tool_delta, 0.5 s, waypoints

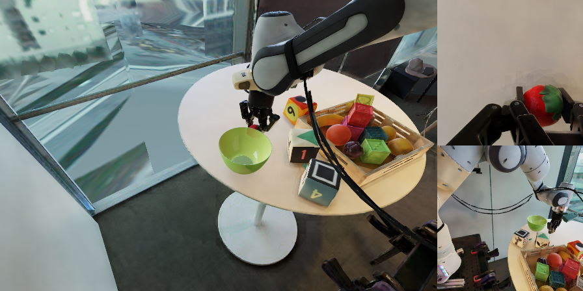R 127 474 535, 0 100 -3, 72 -2 -69, 42. Camera 509, 0 71 70, 100 -1 0

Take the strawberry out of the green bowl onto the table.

R505495510502504499460
